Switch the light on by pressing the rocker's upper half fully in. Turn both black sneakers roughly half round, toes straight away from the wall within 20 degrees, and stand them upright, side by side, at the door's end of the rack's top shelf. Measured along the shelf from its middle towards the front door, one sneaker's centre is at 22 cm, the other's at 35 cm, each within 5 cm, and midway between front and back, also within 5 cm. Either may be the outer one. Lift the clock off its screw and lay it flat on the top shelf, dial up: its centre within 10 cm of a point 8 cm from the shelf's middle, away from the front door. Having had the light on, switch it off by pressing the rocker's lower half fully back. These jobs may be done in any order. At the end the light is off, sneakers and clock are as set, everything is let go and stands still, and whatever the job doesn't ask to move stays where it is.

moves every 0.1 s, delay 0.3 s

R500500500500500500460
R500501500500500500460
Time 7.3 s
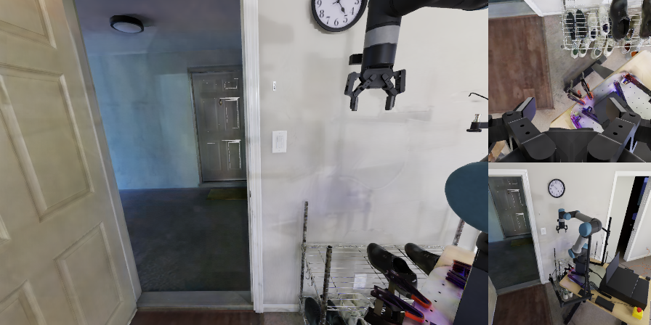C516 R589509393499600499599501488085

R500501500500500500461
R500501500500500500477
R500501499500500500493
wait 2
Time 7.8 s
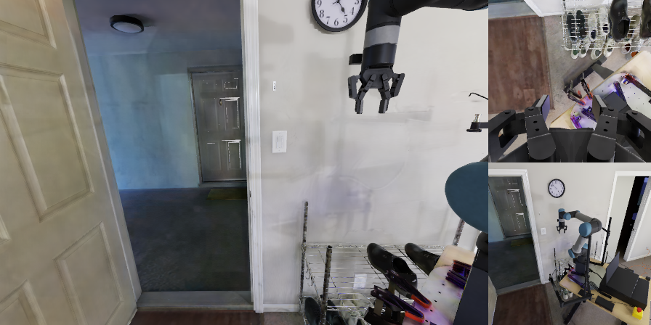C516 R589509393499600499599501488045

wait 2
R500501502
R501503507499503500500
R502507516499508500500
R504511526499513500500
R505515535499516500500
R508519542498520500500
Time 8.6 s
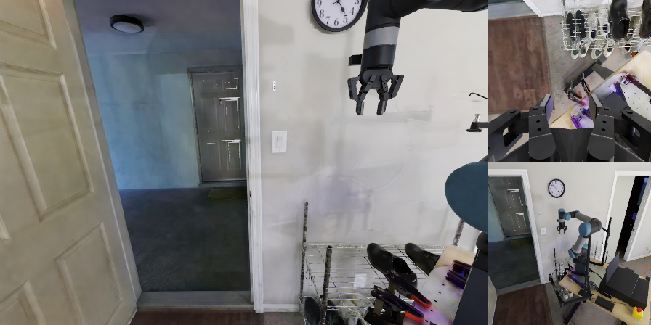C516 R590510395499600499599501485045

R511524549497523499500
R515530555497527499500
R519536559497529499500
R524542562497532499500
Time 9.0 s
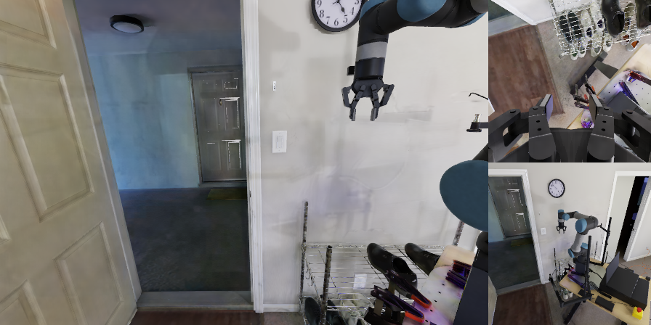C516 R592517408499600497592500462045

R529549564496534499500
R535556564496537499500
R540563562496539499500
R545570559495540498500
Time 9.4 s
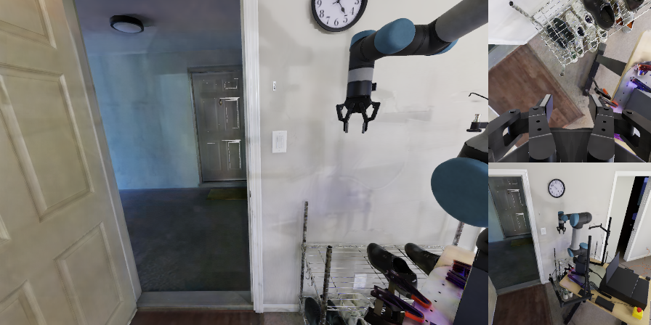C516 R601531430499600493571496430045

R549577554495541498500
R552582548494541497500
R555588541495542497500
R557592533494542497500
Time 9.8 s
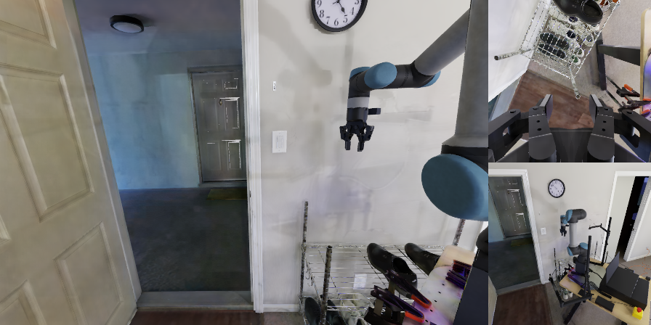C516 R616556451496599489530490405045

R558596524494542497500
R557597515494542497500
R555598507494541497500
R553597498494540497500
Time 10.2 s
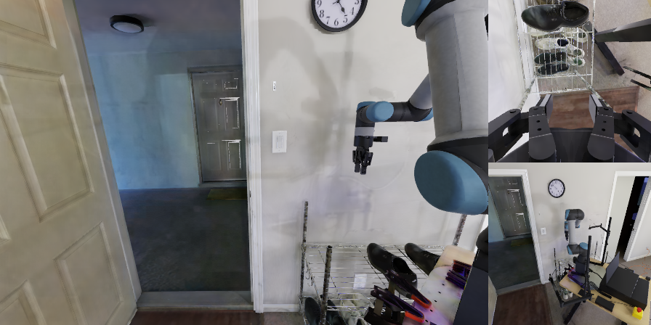C516 R634584462493599485484484403045

R549596490493539497500
R544593483493537497500
R538589478493536497500
R532584474494533497500
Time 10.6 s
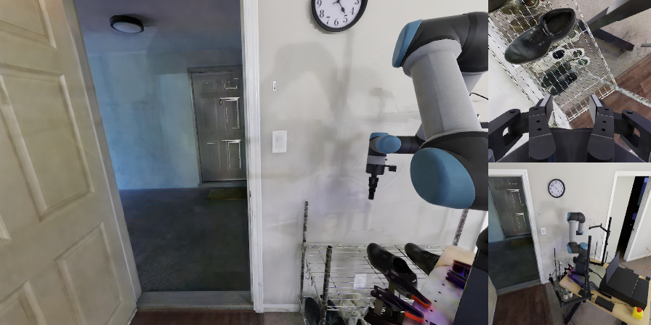C516 R656623463488598482433479429045

R527577472494531497500
R522570470494528498500
R517563471494526498500
R512555472495523498500
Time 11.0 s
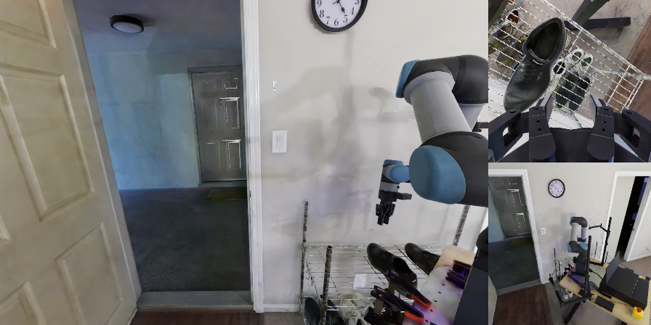C516 R668653454484597480409478464045

R509546475496519498500
R507536478497515499500
R504527484497511500500
R502517490498507500500
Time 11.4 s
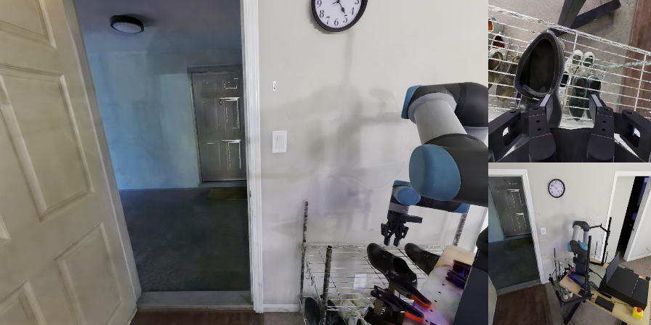C516 R673671446481596479403479491045

R501508495
R500503498
R500502498
R500502499
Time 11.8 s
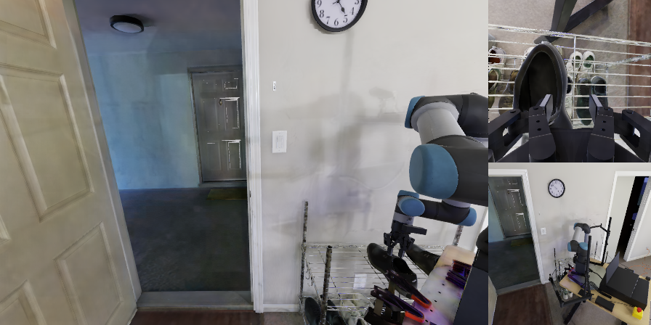C516 R674680440479596479402480504045

R500502498
R499502499
R499501499
R500501499
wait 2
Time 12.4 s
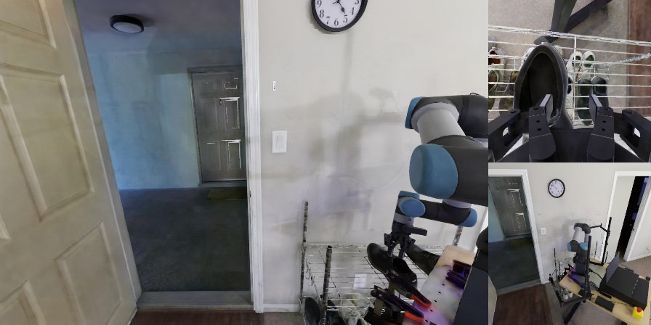C516 R674680440479595479402479505045

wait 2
R499514499500499501500
R498546494500498504500
R495575487500498507500
R494571485500499506500
R496538491500499503500
R499510498
hold
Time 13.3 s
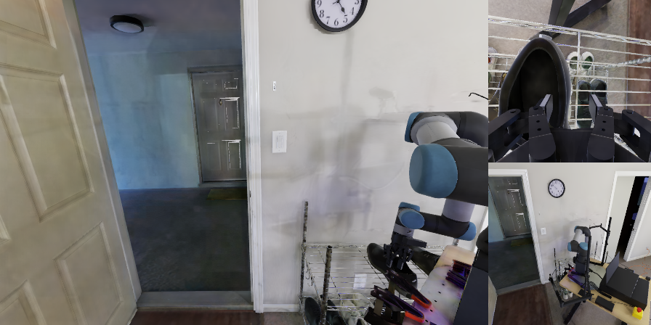C516 R672701436473594478404473503045

hold
hold
hold
hold
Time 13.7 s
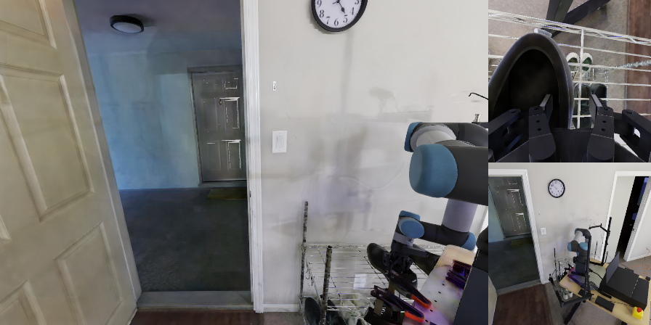C516 R672703435473594478404473502045

R501500501500500500460
R501500501500500500460
R501500501500500500460
R500500500500500500472
R500500500500500500487
R500500500500500500490
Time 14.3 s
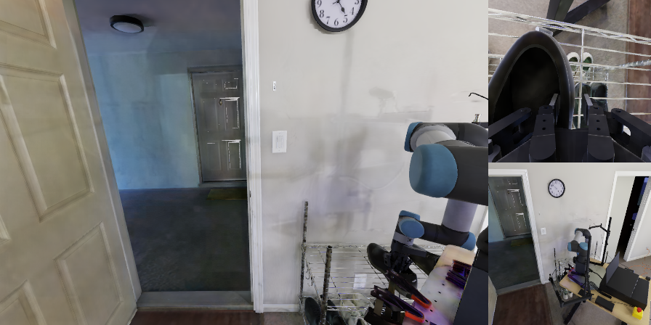C516 R672703436473594478404473502013

R500500500500500500490
R500500500500500500490
hold
hold
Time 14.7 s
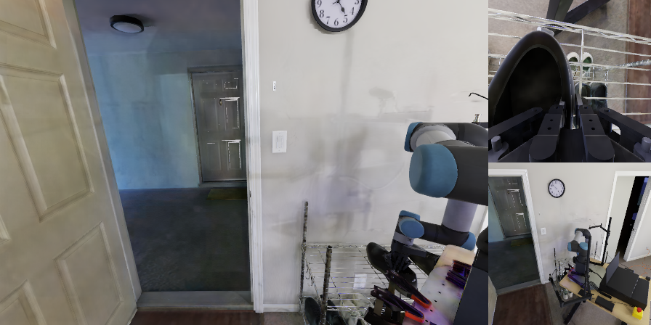C516 R672703436473594478404473502010

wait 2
R500494500500497500490
R500488499500494500490
R498477499500487500490
R496471500500482500493
R492465501500477500493
R490465501500477500493
R485464500500477500493
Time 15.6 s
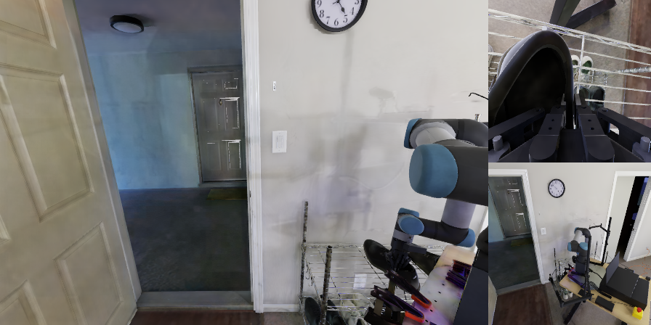C516 R671697435476594475404472490007

R482464501501477500493
R480466501501477500493
R480469501500477500493
R487480502500485500493
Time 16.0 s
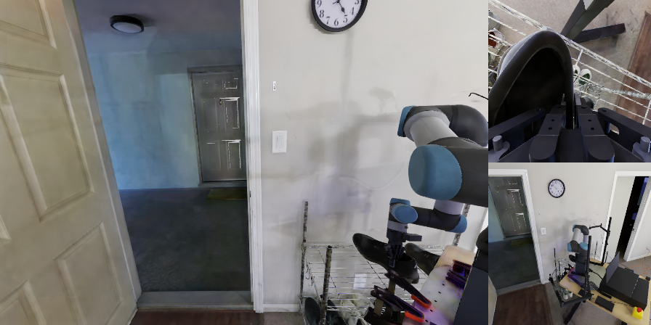C516 R667685435484594469411472463007

R494490501500493500493
R500498501
hold
R500498501
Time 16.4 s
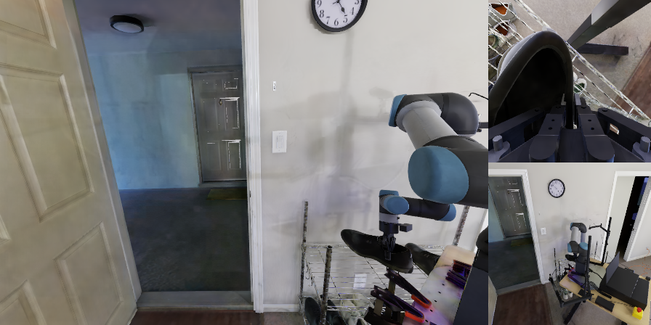C516 R662678435490594466421472446007

R500498501
hold
hold
hold
R500500501500499500493
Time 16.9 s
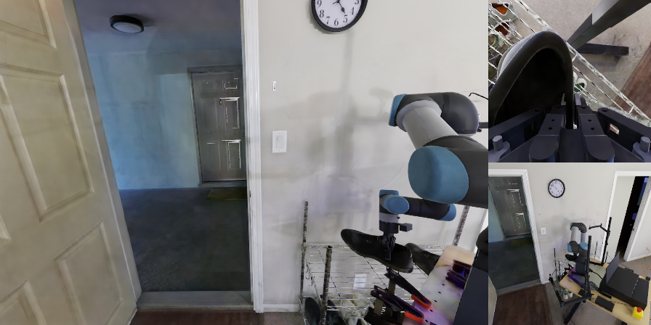C516 R662677435490594466421472446007

R499502503501496500493
R498503506502492500493
R496505509502488500493
R495508511503484500493
R493510513503479501493
R491512514504476501493
R490512516503473501493
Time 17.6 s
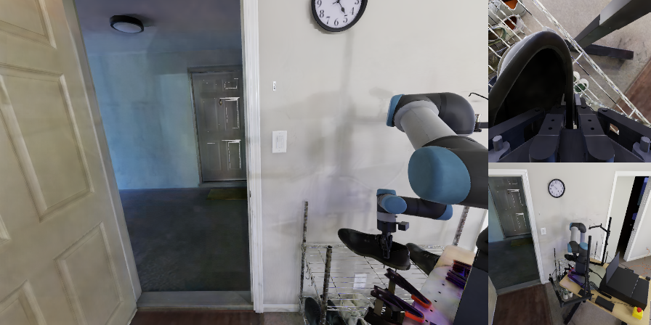C516 R661678439495595468429474435007

R488513518503470500493
R486513520503467500493
R484514521503465499493
R482514521503464499493
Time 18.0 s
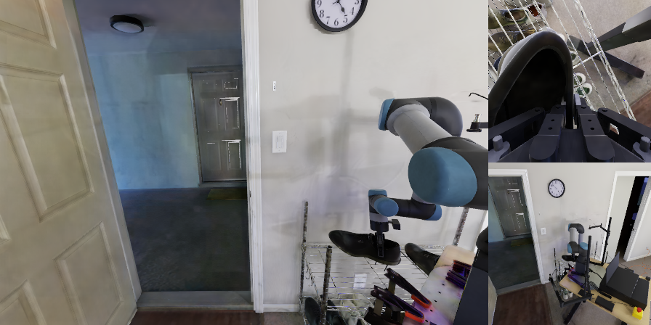C516 R658681446504596473454478414007

R480514522502463499493
R478513522501462498493
R477512523501461497493
R475512522500461496493
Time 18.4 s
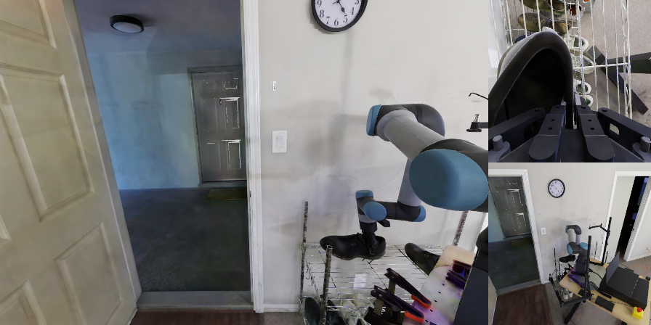C516 R652684455515597481495482402007

R474511521500462496493
R473511520499462495493
R472509518499463495493
R471509517498464494493
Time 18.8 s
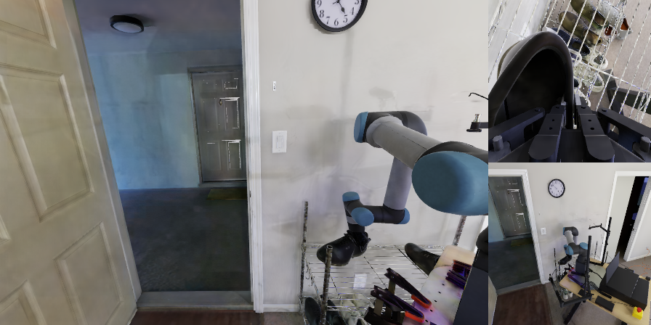C516 R644687464526596493541482411007

R472508514498467494493
R473508513498468493493
R473507511497470493493
R474506509497473493493
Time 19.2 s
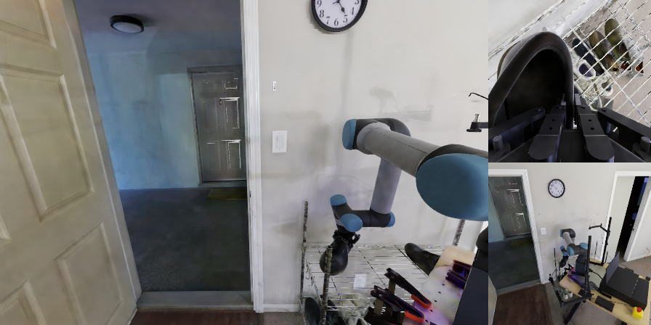C516 R634689472533594505575477438007

R477506507498476493493
R480506505498479494493
R483506504498482495493
R485505502498486496493
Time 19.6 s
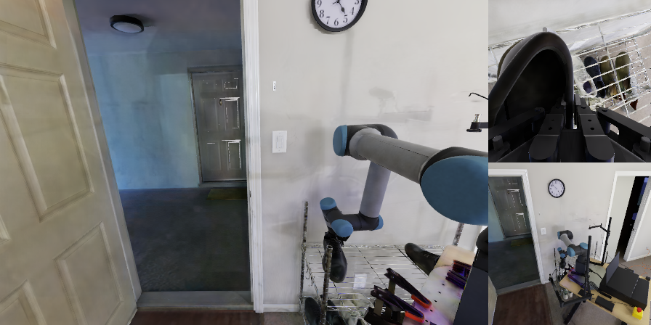C516 R625690477538591515589469467007

R489505500499490496493
R494504498499494497493
R498504497499497499493
R500504497
